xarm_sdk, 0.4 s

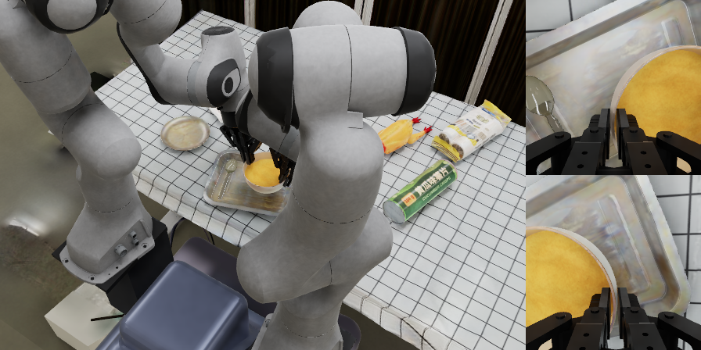R 286 -23 89, -4 24 -97, -6 -97 -24, 6. L 293 92 91, -6 -24 -97, -6 -97 24, 6. Camera -443 -448 1085, 54 36 -76, 56 -83 0
right.set_servo_cartesian([286.4, -22.7, 88.6, -166.4, 3.1, -2.8])
right.set_gripper_position(61)
left.set_servo_cartesian([293.0, 91.8, 90.9, 165.8, 2.5, -4.1])
left.set_gripper_position(56)

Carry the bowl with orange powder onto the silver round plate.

right.set_servo_cartesian([285.8, -22.2, 95.7, -166.4, 3.2, -2.9])
right.set_gripper_position(0)
left.set_servo_cartesian([291.9, 93.1, 96.8, 166.1, 2.8, -4.1])
left.set_gripper_position(0)
